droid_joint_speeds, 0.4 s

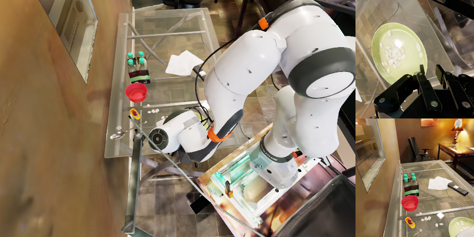R joints 65 13 -8 -143 -34 138 59, 275 295 49, 21 -39 -89, -43 79 -45, 28. Camera -49 527 898, 44 -29 -85, -56 -83 0

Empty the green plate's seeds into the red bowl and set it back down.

[-0.05, 0.09, -0.01, -0.01, -0.09, 0.11, 0.05, 0.67]
